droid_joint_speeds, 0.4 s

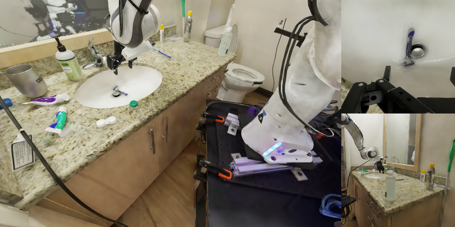R joints -19 28 -2 -118 -5 163 12, 623 -240 24, 26 -15 -95, 49 87 0, 84. Camera 301 341 369, 9 -69 -71, -99 -17 4

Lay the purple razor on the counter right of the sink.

[0.04, 0.39, -0.04, 0.23, -0.02, 0.16, 0.15, 0.59]
